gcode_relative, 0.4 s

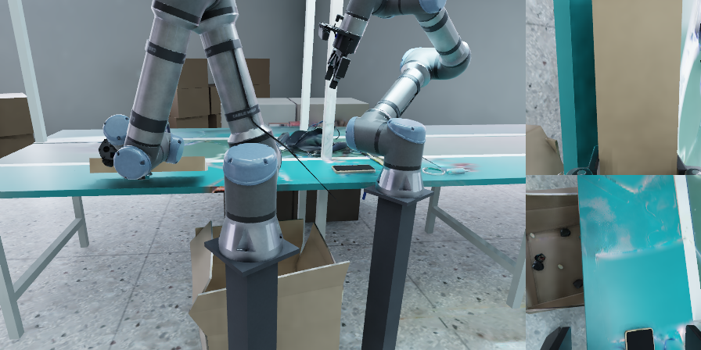R 221 -178 347, 35 9 -93, 78 -58 24, 87. L 524 343 84, 69 -46 -56, 47 -31 83, 50. Camera -607 744 432, 75 -58 -31, -61 -79 1

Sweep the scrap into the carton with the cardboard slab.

T1 G91 G1 X0.0 Y0.0 Z0.0 A0.0 B0.0 C0.0 S87.6
T2 G91 G1 X2.3 Y3.0 Z-22.0 A-3.9 B-5.7 C0.2 S7.9
